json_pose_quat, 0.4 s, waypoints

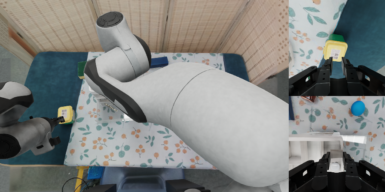R 530 24 260, 2 -1 -100, -100 -5 -2, 26. L 397 363 162, 45 14 -88, -30 95 0, 20. Camera 189 -43 860, 40 -2 -91, -6 -100 -1
{"right": {"position": [0.530, 0.024, 0.260], "rotation": [0.003, -0.726, 0.688, -0.009], "gripper": 0.026}, "left": {"position": [0.397, 0.363, 0.162], "rotation": [0.239, -0.147, 0.959, 0.035], "gripper": 0.020}}

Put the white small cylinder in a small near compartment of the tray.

{"right": {"position": [0.539, 0.029, 0.258], "rotation": [-0.004, -0.726, 0.688, -0.006], "gripper": 0.000}, "left": {"position": [0.398, 0.362, 0.161], "rotation": [0.236, -0.146, 0.960, 0.037]}}
